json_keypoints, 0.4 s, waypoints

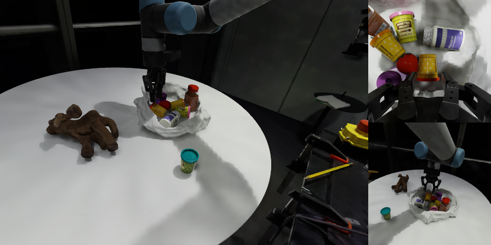R 723 17 87, -18 3 -98, -32 94 8, 42. Camera 280 486 420, 45 -70 -56, -77 -62 15
{"arm": {"points": [744.8, 14.3, 204.4, 732.6, -11.9, 83.9, 713.0, 46.6, 89.1]}}

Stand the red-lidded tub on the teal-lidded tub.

{"arm": {"points": [738.4, 19.0, 178.8, 727.3, -7.7, 58.3, 705.2, 49.9, 63.5]}}
